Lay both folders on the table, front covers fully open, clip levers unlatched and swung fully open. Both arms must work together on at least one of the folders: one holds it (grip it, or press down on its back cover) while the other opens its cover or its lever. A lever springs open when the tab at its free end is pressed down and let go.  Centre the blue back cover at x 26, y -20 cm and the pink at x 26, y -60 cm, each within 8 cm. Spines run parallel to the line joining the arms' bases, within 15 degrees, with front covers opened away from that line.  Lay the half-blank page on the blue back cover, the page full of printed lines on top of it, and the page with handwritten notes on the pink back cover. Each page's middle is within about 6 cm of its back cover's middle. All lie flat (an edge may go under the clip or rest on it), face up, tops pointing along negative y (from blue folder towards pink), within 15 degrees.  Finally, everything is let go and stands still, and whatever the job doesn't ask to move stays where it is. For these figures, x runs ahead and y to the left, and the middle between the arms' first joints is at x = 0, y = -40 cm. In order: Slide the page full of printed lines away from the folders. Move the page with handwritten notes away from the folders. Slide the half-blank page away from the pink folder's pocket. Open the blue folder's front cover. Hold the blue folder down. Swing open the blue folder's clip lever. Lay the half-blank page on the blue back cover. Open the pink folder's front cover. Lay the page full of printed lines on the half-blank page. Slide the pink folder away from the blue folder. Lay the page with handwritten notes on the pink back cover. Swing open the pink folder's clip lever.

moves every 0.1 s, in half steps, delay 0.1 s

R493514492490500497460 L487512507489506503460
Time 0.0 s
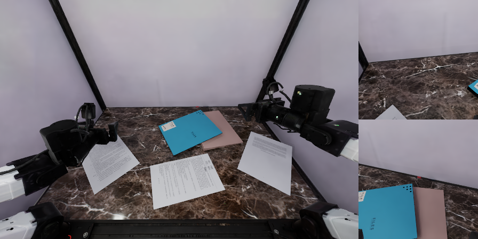C540 R570575364467527591594504533097 L424590353502520598600505497096

R485528485483500494460 L477524513478510509460
R466564465460502486460 L446554531451524520460
R450590449440504480481 L431568543429540529481
R441612436421508475487 L421586553408554534487
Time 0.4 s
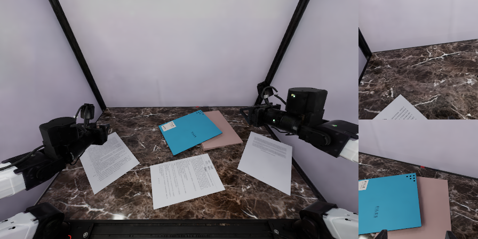C540 R566582360466538586594504535047 L415595356500534594599510497047

R446628427412514470500 L432608548394570535500
R454640420406518465500 L442622538386580533500
R459646414404520464500 L441624528384582532500
R461642410405520462500 L431618521385578531500
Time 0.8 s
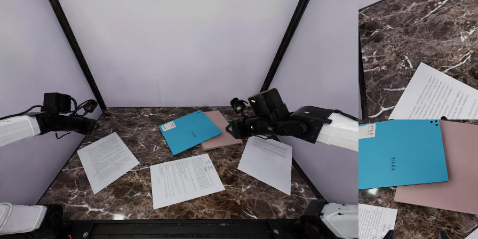C540 R552601351473574561593504535040 L397610370505577564594519470039

R460636407407520463500 L419612512384574532500
R460624407410518465500 L430600495400562527500
R457616408414516471500 L440588476417550525500
R472590427436514480500 L465570450443534515500
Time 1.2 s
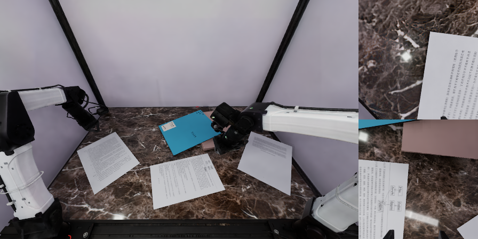C540 R543624340494597522595499530040 L385629381504598518577508437039

R486568445456512489500 L480552451463520510500
R498548465478510495500 L490540463479510505500
R498540478489508499500 L493542474487506503500
R499544484492506498500 L498546478490504502500
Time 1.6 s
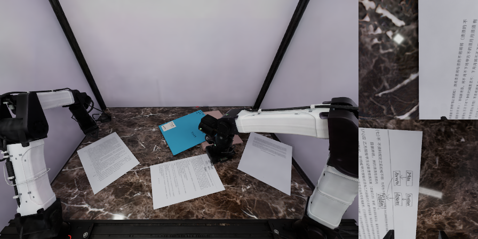C540 R540635334501600503596499526040 L382637377500600501570501429039

R502550483492504498500 L497544485491502500500
R502544488494504499500 L496538491494502499500
R502538488494504499500 L497534494
R501534489496504500500 L497532489
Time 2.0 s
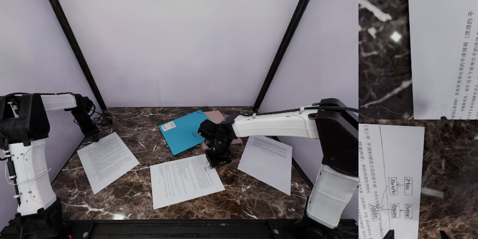C540 R541641333501600501597499526040 L382642376500600499570500428039

R501534489495504497500 L497532487
R504530488495504497500 L497528487
R504524488495504497500 L497524489
R505516487495504497500 L497520489
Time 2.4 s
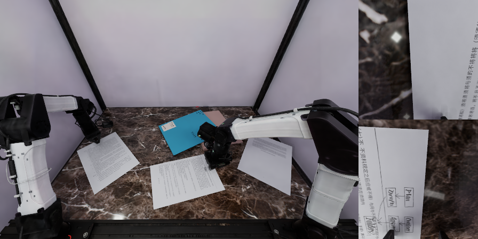C540 R540645333500600502597499526040 L382645376500600500569500428039

R506512485495504497500 L497516487494502499500
R507510486493504496500 L497514487494502499500
R508510484493502496500 L497514487494500499500
R508508484493502496500 L497512487494500499500
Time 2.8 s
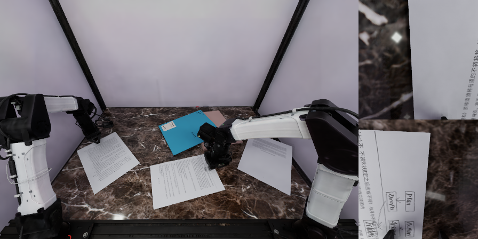C540 R540645334500600502597500526040 L382646376500600500569500428039

R508508484493502496500 L497514487494500499500
R507508486493502496500 L497512487494500499500
R506506488494502495500 L497512487494500499500
R506506488496502495500 L497512487494500499500
R506506489 L497512487
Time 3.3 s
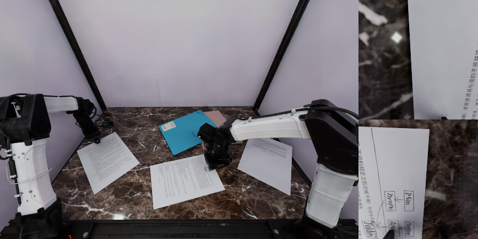C540 R540646333500600502597500525040 L382646376500600500569500428039

R504504493 L498510490
R504504493 L498510490
R504504493 L500510491
R504504493 L500510491
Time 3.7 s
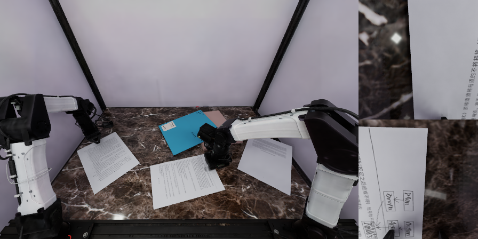C540 R540646333500600502597500524040 L382646376500600500569500428039

R504504493 L500510491
R504504493 L500510491
R504504493 L500510491
R504504493 L500510491
R504504493 L500510491
R504504493 L500510491
R504504493 L500510491
R504506493 L500510491
R504512493 L500510491
R504512493 L500510491
R504510493 L500510491
R504510493 L500510491
R504510493 L500510491
R504510493 L500510491
R504510493 L500510491
R504510493 L500510491
R504510493 L500510491
R504510493 L500510491
R504510493 L500510491
R504510493 L500510491
R504512493 L500510491
R504510493 L500510491
R504506493496498498461 L500506491496500500461
R504502493496498498461 L500502491496500500461
R509502496497500496478 L495496497498500504478
R502502501497500501493 L500496496496500503493
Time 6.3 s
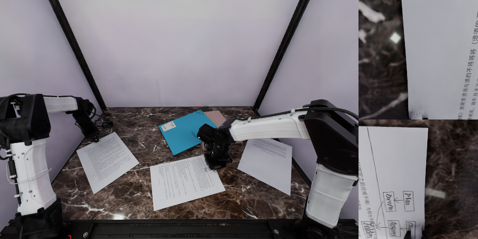C540 R540646332501600501597499524008 L382646376501600499569499428008

R502482501497500501493 L500476496497500501493
R502460501497500501493 L500454496497500501493
R502446488497502501493 L503438499497514501493
R500432478501504503493 L506424505499528502493
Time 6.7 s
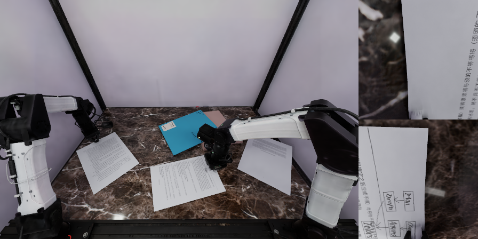C540 R541645331503600498597498524008 L381645375501600497569498427008

R491436461508510506493 L513430523504556502493
R485440447512516511493 L521442533506578501493
R489452422513522514493 L526458536504596500492
R495464405512528511493 L531466536504606500493
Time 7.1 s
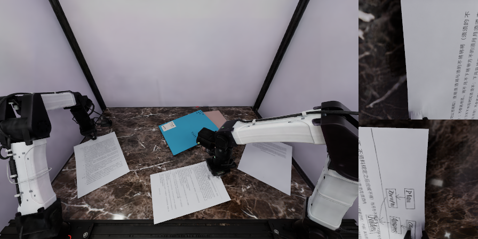C540 R542641320507600495597495524008 L381641376500600496551497414008

R493472400511532513493 L532474534504594500493
R483472401513536514493 L527478530507580499493
R480474413514536516493 L521486524507554499492
R476476420513536518493 L516492522509532500493
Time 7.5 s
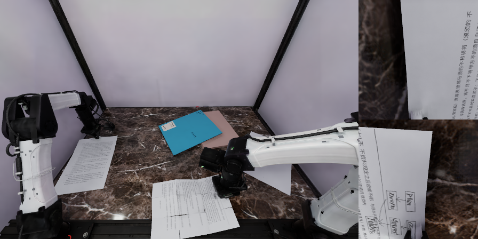C540 R544640300509599495598492516008 L383643379499600494512494401008

R477486445510532519493 L515486523509518500493
R475494467510530519493 L515480523511510501493
R472504492508524520493 L515476519511508501492
R469512509508518520493 L515472519511506501493
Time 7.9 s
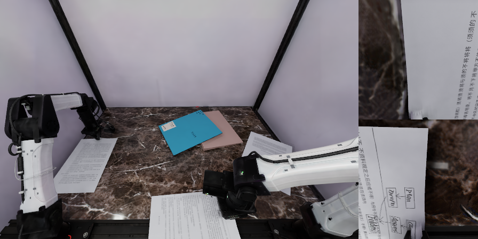C540 R546641288510599497599490507008 L383645379499600494503494400008

R465504516508512520493 L516472517509504500493
R464496517508508520493 L516470517509504500492
R466490518507506517493 L514470516509504500493
R468490517507504517493 L510470516509502500492
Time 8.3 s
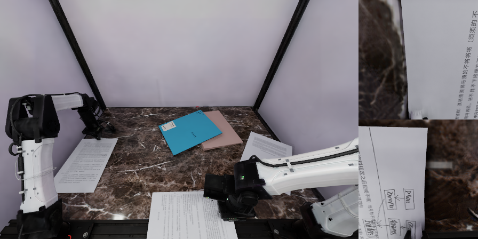C540 R545644287508600497600492502008 L385645379499600494501494400008

R471490517506504514493 L503470515509500500493
R473490518506504514493 L500472513509498500493
R477490515507504513493 L498476508507498499493
R480490512505504512493 L500480504
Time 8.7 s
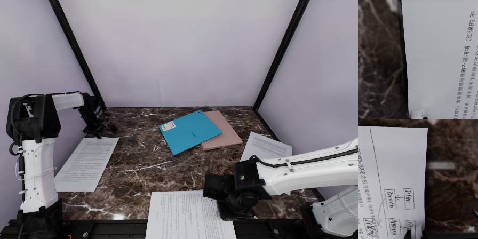C540 R544644287506600498600494502008 L385644381499600496500496400008

R486490509504502509493 L499488502
R492490507503502506493
R497492505
R500496504 L501504498
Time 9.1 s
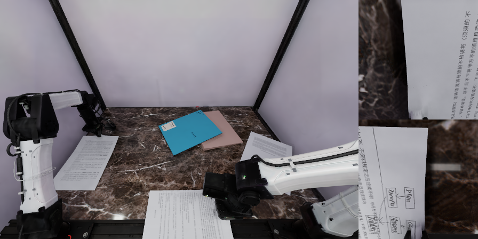C540 R542643288501600499600499501008 L385641382498600499500499400008

R503498504 L503504499
L503504499
L503504499
L501504498
L501504498
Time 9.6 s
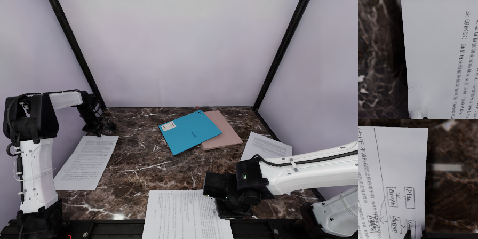C540 R541642288501600499600499501008 L385641382499600499500499400008

L501504498
L501504498
L501504498
L499504497
L499504497
L499504497
R498498499500500500531 L501502498499500502540
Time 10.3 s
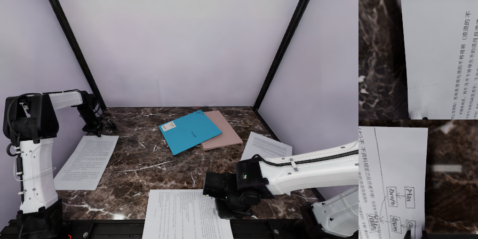C540 R542642289501600500600499500008 L386641382499600499500499400008

R498496499500500500531 L501500498499500502540
R501462503500500500526 L503466499498498499540
R502428505 L503430499496496498539
R524422544500508500500 L539420502491474482535
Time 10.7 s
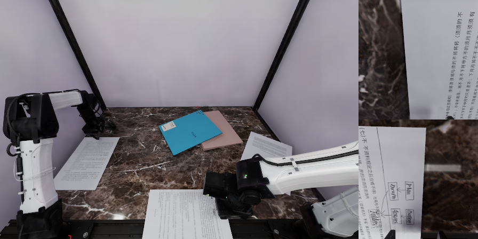C540 R542641289501600500600499500038 L386639382499600498501498400057

R550436578498516499500 L577434499483452464519
R589470611497524494500 L622468486467426442500
R603492623496522491500 L654502481454408427500
R601500631495520493500 L668514479447398419500
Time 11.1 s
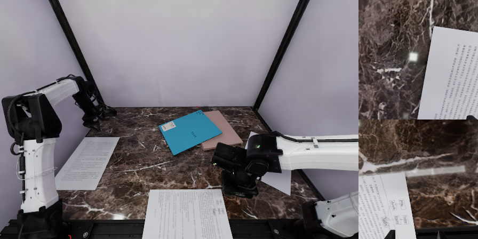C540 R548631304498600501599502484038 L394625386514599501522497403084

R597502634496516495500 L672506485449392415500
R592502635495514497500 L672494499454390415500
R584504638496512498500 L670488507458390415500
R581506639496512498500 L671460530469386416500
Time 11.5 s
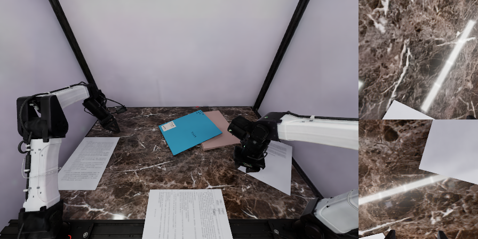C540 R564630324500600501594501465038 L414629382546588492555464424084

R580506638496514500500 L673438549480384417500
R581506643496516500500 L669428560485382416500
R585506645496518500500 L667432568486380414500
R566520613495512502500 L669436569482376409500
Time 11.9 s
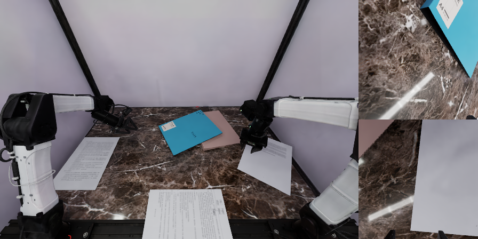C540 R580630351500600501586500449038 L439629380572569510569432473084

R545532578495508502500 L677434567480370404500
R518550530493498501500 L672440564483376406500
R501560512495494502500 L659444562487380412500
R491562504496492503500 L627456563497400424500
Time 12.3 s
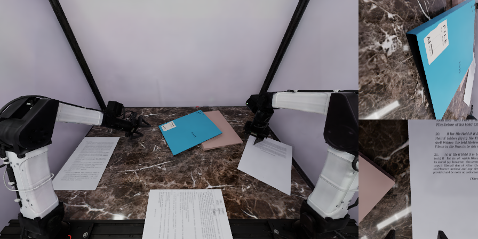C540 R590633363501600500581499441038 L454631382576558528560420504084

R490566502496494503500 L592468561506420436500
R490566497496494503500 L549482562512440450500
R490560497496494503500 L512508556512458468500
R488556496496494503500 L488508545514472482500
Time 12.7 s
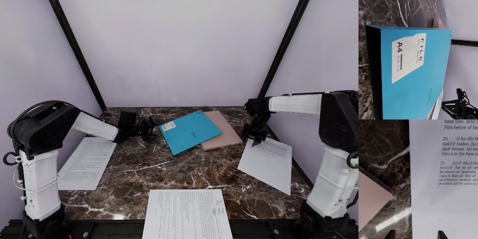C540 R590639364501600500581499442038 L474632385575542551533409526084

R488552498496494503500 L485500533514482489500
R488548496496494503500 L489492521515488492500
R489542494495494502500 L489496517513490496500
R490534493495494502500 L488502514512492499500
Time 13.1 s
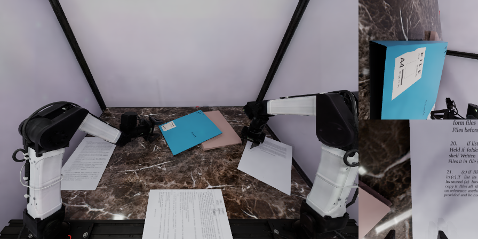C540 R590643365501600501581500442038 L473632389573537557526407527084

R490530493495494502500 L487506511511492501500
R491528491495494502500 L488506510511492501500
R490526488495494502500 L488506510511492501500
R490526488495494502500 L491506509509494500500
